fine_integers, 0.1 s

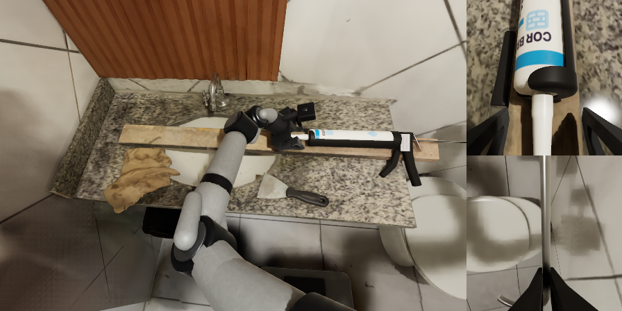R 557 -392 52, 17 0 -99, 99 -1 17, 6. L 565 129 46, -1 -73 -68, -100 2 0, 62. Base. Camera 189 262 671, 44 9 -89, 6 -100 -7
55742,-39150,5246,21485,21184,1814,588,56545,12865,4637,17206,-17473,7469,6232,0,0,0

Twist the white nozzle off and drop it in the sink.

55738,-39140,5245,21490,21185,1819,0,56580,12856,4695,17200,-17471,7478,6000,0,5,1
